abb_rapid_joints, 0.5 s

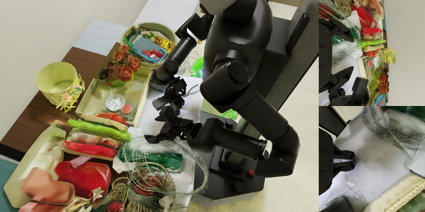R joints -41 -10 85 -84 -99 67 -60, 199 33 13, 0 0 -100, 82 -57 0, 2. L joints 60 13 5 -143 10 25 1, 263 233 173, 80 -11 -59, -15 -99 -1, 92. Camera 14 756 1264, 19 -50 -84, -94 -35 0
T_ROB_R: MoveAbsJ [-40.5,-10.3,84.7,-84.1,-99.2,66.6,-59.7], vmax, fine, tool0;
T_ROB_R: g_MoveTo 2.2;
T_ROB_L: MoveAbsJ [59.8,13.4,4.6,-143.1,10.4,25.4,0.9], vmax, fine, tool0;
T_ROB_L: g_MoveTo 92.4;

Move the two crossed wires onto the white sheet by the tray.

T_ROB_R: MoveAbsJ [-42.5,-10.4,82.6,-84.9,-104.9,69.0,-64.1], vmax, fine, tool0;
T_ROB_R: g_MoveTo 0.0;
